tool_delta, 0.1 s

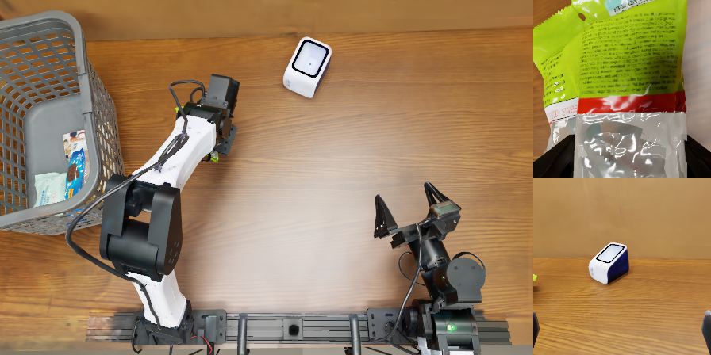R 240 718 210, -28 3 96, 96 10 27, 102. L -167 833 393, -26 90 34, 91 35 -23, 60. Camera 904, -3 95 33, 100 3 0

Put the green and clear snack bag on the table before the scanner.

R500500500 L491508521501496500494
